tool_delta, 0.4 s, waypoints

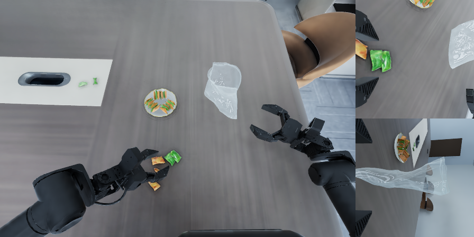R 315 661 334, -80 16 58, 59 0 81, 108. L -64 680 143, 55 71 44, 62 1 -79, 64. Camera 756, 0 90 43, 100 0 0

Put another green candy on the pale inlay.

R500500500500500500501 L517504571500500500501
